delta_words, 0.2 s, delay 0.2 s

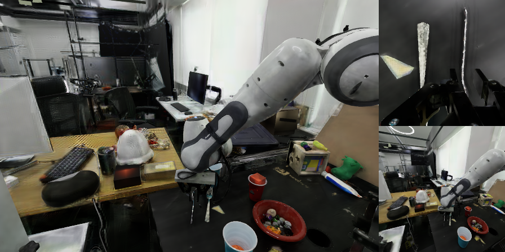R 23 539 601, 0 100 -1, -99 0 11, 28. Camera 592, 0 35 94, 100 -1 0

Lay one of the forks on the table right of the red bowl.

R left 1 near 1 tipaway 0 close 1
